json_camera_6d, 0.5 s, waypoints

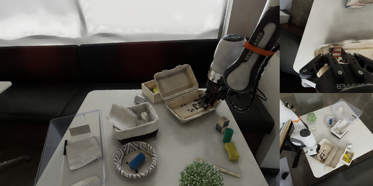R 323 61 854, 1 74 68, -92 27 -28, 30. Camera 581, -8 -83 -56
{"arm": {"position": [0.323, 0.061, 0.854], "rotation": [0.383, 0.624, -0.681, -0.924, 0.265, -0.276], "gripper": 0.030}}

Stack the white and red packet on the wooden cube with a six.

{"arm": {"position": [0.320, 0.028, 0.828], "rotation": [0.382, 0.622, -0.683, -0.924, 0.262, -0.278], "gripper": 0.000}}
